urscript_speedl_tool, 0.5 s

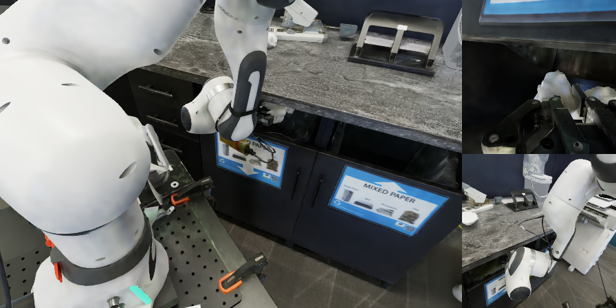R 142 571 771, 78 35 52, -61 21 76, 22. Camera 436, 0 70 71, 100 0 0

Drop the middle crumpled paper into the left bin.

speedl(in_tool([0.000, -0.001, -0.001, 0.00, 0.00, 0.01]), a=5)
rq_move(255)
